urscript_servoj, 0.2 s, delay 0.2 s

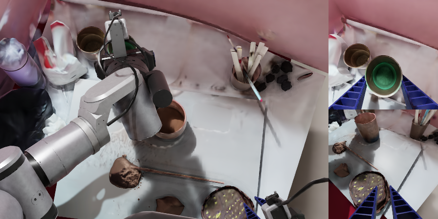R joints 6 -59 50 -107 44 7 -12, 236 -169 76, 58 53 -62, 64 -77 -7, 26. L joints -43 14 -44 -58 -7 60 12, 526 154 78, 63 23 -74, 34 -94 -1, 61. Camera 127 0 1230, 24 4 -97, 15 -99 0
servoj([0.1063, -1.0271, 0.8810, -1.8742, 0.7676, 0.1182, -0.2023]) # right
rq_move(191) # right
servoj([-0.7591, 0.2522, -0.7729, -1.0149, -0.1145, 1.0522, 0.2116]) # left
rq_move(104) # left

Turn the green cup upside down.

rq_move(192) # right
servoj([-0.7716, 0.3019, -0.8093, -1.1158, -0.0581, 1.1242, 0.2025]) # left
rq_move(110) # left
